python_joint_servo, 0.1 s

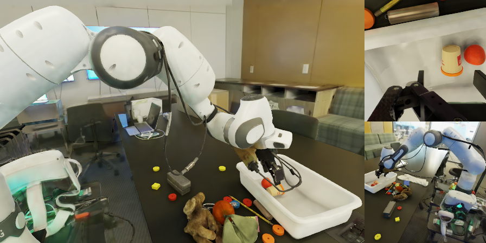R joints -5 58 3 -79 -9 157 24, 806 -26 122, 33 -2 -94, 32 94 10, 66. Camera 262 -432 552, 39 87 -30, 91 -42 -6
arm.servo_j([-0.085, 1.012, 0.058, -1.384, -0.163, 2.746, 0.414])
arm.gripper.move(0.066)

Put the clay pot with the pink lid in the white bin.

arm.servo_j([-0.100, 0.831, 0.055, -1.583, -0.126, 2.656, 0.472])
